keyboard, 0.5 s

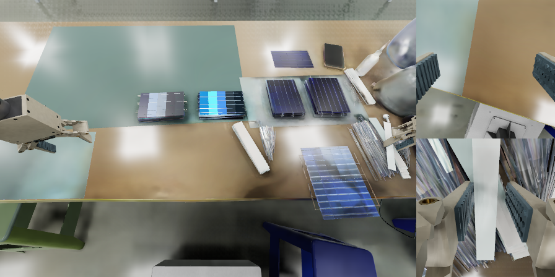R 600 515 255, 0 100 0, 93 0 -36, 28. L -337 408 200, -6 98 16, 94 0 34, 76. Base. Head 0 62. Camera 542, 0 88 47, 100 -1 0

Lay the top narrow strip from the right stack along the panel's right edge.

R> x13
